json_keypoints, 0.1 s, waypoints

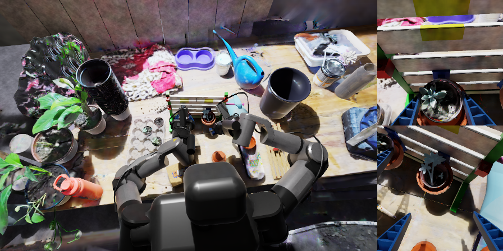R 423 -148 161, 47 18 -87, 36 -93 0, 92. L 509 27 124, 86 -10 -50, -11 -99 0, 54. Camera 19 30 1137, 39 -2 -92, -9 -100 -2
{"right": {"points": [367.1, -169.9, 264.5, 402.8, -96.0, 160.7, 443.4, -199.9, 160.6]}, "left": {"points": [405.7, 38.2, 183.9, 504.8, -10.4, 123.8, 513.2, 63.6, 124.1]}}

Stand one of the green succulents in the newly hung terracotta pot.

{"right": {"points": [352.5, -168.5, 279.2, 387.9, -94.4, 175.3, 428.7, -198.8, 175.2]}, "left": {"points": [405.6, 39.1, 183.4, 503.3, -17.5, 123.5, 513.8, 69.9, 122.7]}}
